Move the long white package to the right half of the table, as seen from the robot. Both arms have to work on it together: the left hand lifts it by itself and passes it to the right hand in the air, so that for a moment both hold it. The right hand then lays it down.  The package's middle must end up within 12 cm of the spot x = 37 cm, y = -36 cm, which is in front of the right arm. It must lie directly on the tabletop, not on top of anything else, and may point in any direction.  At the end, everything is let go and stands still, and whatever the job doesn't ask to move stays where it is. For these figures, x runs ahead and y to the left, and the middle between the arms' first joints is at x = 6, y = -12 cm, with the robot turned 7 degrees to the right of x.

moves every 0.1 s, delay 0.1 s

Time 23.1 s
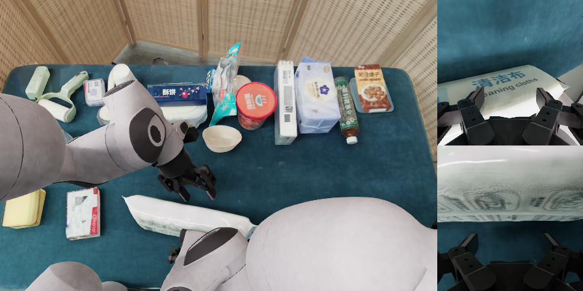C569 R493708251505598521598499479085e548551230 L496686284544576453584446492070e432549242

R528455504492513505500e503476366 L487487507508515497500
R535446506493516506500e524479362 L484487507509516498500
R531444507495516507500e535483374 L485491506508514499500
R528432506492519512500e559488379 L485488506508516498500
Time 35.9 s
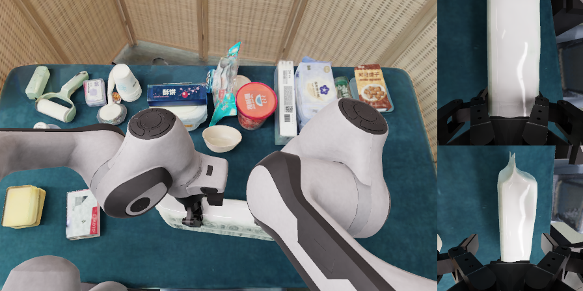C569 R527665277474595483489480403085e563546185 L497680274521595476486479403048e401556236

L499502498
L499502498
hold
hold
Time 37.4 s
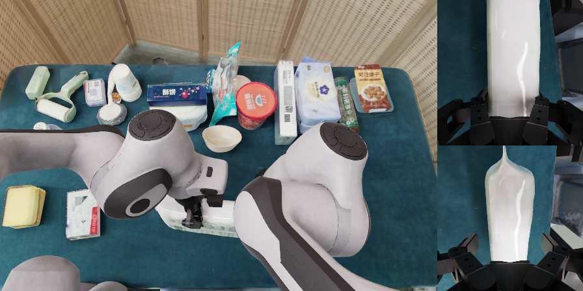C569 R523673271475595484490481402085e563546186 L497681274521595476486479403048e401556236

R495521500
R494520500
R495520500
R495520500
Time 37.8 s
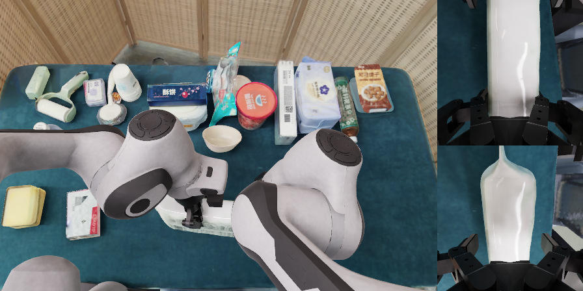C569 R523676270475595484489481402085e563545188 L497681274521595476486479403048e401556236

R495520500
R495520499
R495517500
R496514500498498501460
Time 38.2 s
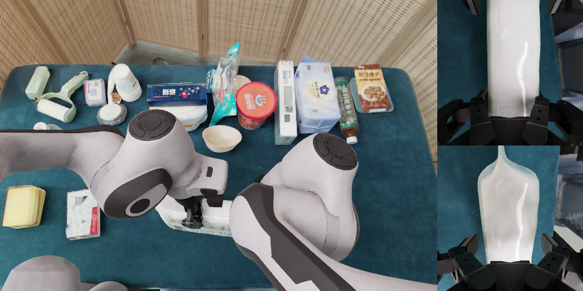C569 R523679270475595484489481402085e562545191 L497681274521595476486479403048e401556236

R496511501498498501460
R496510502499499501460
R496509502499499501460
R495509500498499501460 L500500502
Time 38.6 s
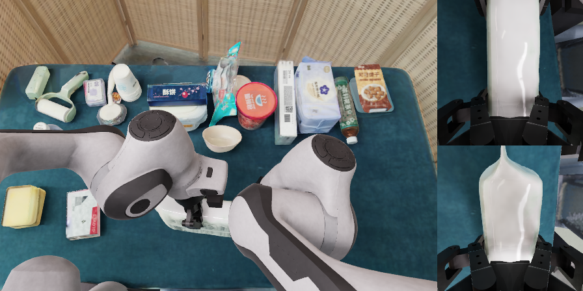C569 R523680270475596484489481402047e562545192 L496681273521595476486478403045e401555236

R495508500498499501460 L500499503500500500460
R496507500498499501460 L501498503501500500460
R498505500498499500460 L502497504501500499460
R499504500 L504495504
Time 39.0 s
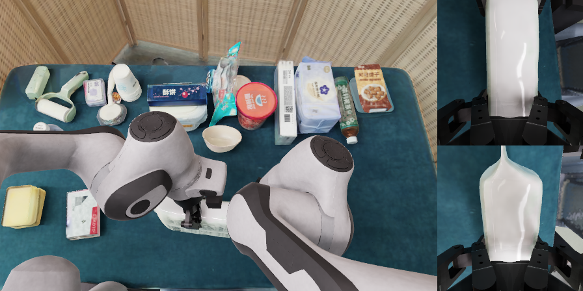C569 R522682270474595484490481402047e561545194 L495682273519595475487478403045e402555236

R499502500 L504495504
L504495504
L504495503
R499502500 L504495503
R499502499 L504495503
R499502499 L504495502
R499502498 L504496502
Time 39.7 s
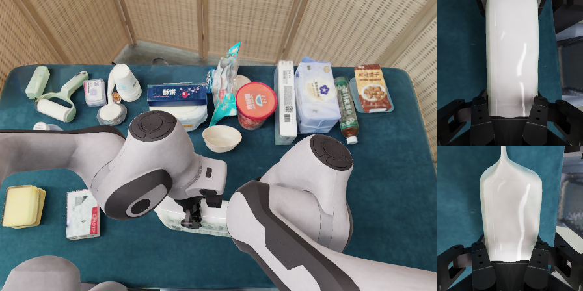C569 R522682271474595484490481402047e561545194 L496682274519595476487478403045e402555236

R499502498 L504496502
R499502498 L504496501
R499502498 L504496501
R499502498 L503496501
R499502498 L503496501500500498540
R498502498 L503496501500500498540
R498502498 L503496501500500498540
R498502497498499500460 L502497500500500499533
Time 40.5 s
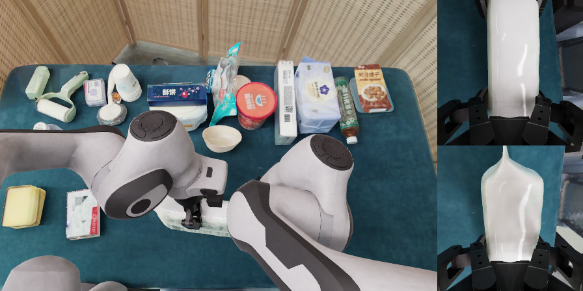C569 R522682271474595483490480403049e561545195 L497681275521595477486480403064e402555236

R499500499499499500460 L497500498499500500521
R500497501500500501460 L495504494498500501510
R500495504 L493506491497501502500
R500494505 L493506491497501502500
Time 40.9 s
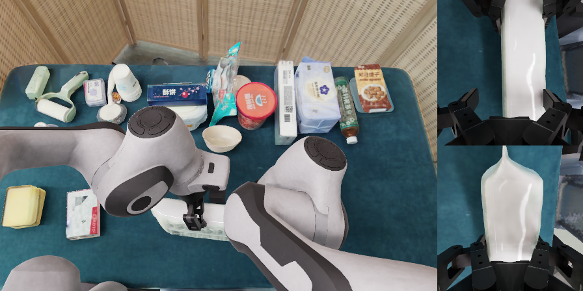C569 R522684269475595481491479403049e560545197 L498679276522595478486481403085e401555236

R501494504 L494506492497501502500
R501495503 L496504494
R502496501 L498503496
R502497500
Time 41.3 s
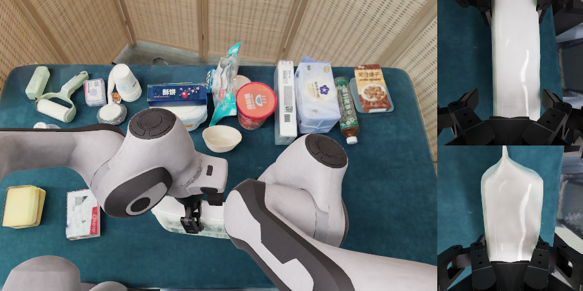C569 R521683270474595482491479403049e560545197 L496681274520595476486478403085e401555236

R502498499
R501498499 L497485504
R501498498 L492471508
R501498498 L490463511
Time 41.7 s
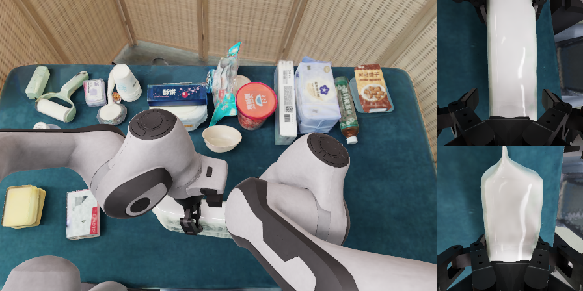C569 R522683271474595482491479403049e560545197 L496680273519595474485477404085e399556235

R514501500494500500490 L481458515
R526504501488499500490 L473458516502498498500
R534506503486499500490 L470463514502498498500
R539510508484498499490 L463469514503498498500
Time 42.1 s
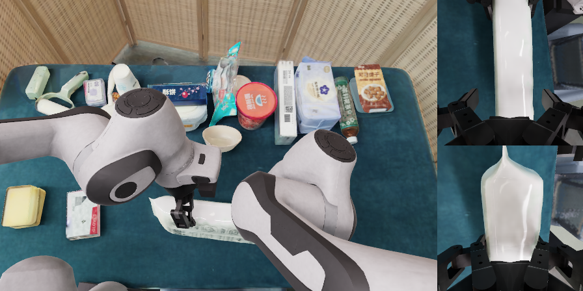C569 R526681269471593475491472405049e561545198 L490669277520594473485476404085e391560228

R539515510483498499490 L458474513503499499500
R539519510481497498490 L454477513503499500500
R530520510484497497490 L463482511504500501500e473523470
R531521510484496497490 L462482511504499501500e476523470
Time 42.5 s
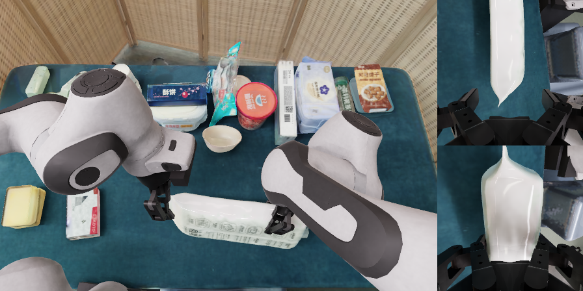C569 R536681270469587463491459409049e561545206 L479662279522594473485475404085e382566219

R532521509483496497490 L461482511504500501500
R536520508481495498490 L456480512504500501500
R532518507484496497490 L462483512504499501500
R538520508482496498490 L473488510504499501500
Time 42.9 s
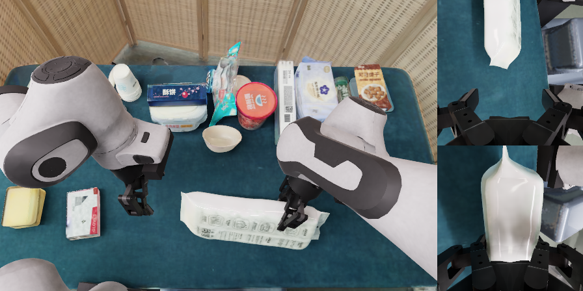C569 R543683271468581451493446416049e562546218 L469658281522594472485475404085e377571212

R544521508479495498490 L485493508504499502500
R541520507481495498490 L492497506504499503500
R545523509479495498490 L494498506504499504500
R549525509477495497490 L494499506504499504500
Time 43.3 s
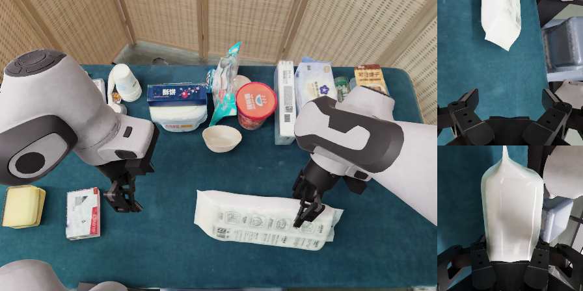C569 R553684273467572439495434425049e563551231 L466656281524593473485476404085e375574209

R543523507479495497490 L494499506504499504500
R543525508478495497490 L494499505503499503500
R540525507478494498490 L495499503502498502500e497503499
R537524506479494498490 L496499502
